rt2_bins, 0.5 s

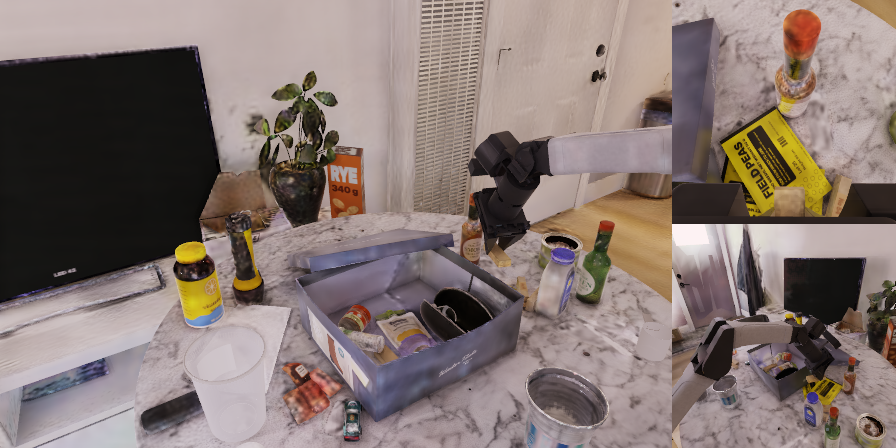R 550 -167 116, 44 -35 -83, -61 -79 1, 21. Camera 181 599 586, 66 -60 -45, -69 -72 -4

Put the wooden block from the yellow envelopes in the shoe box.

0 148 220 134 127 116 168 255
